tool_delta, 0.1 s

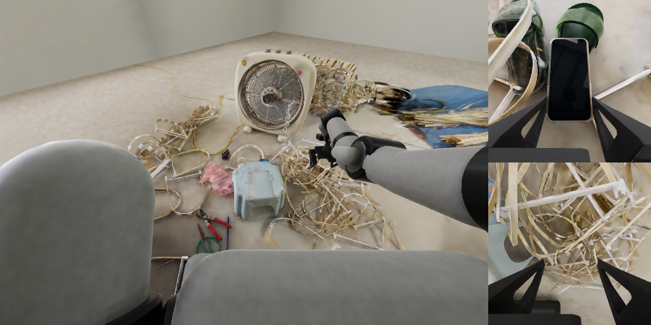R 345 559 526, 0 100 8, 100 0 3, 89. L -542 698 311, -57 79 22, 35 -1 94, 74. Base. Camera 745, 0 72 70, 100 0 0

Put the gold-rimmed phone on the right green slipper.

R500500500500500500500 L511496504501502499460 B500500500
